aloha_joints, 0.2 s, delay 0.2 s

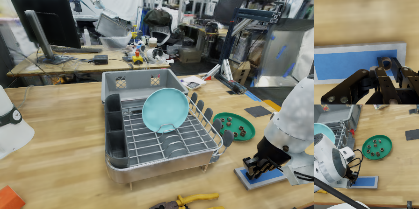R joints 29 17 -3 -162 -5 182 31, 314 161 32, 2 0 -100, 2 100 0, 19. Camera 125 539 480, 79 -20 -58, -21 -98 5
[0.506, 0.305, -0.051, -2.827, -0.092, 3.172, 0.546, 0.21]

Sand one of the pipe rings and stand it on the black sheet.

[0.379, 0.283, -0.029, -2.854, -0.119, 3.153, 0.476, 0.00]
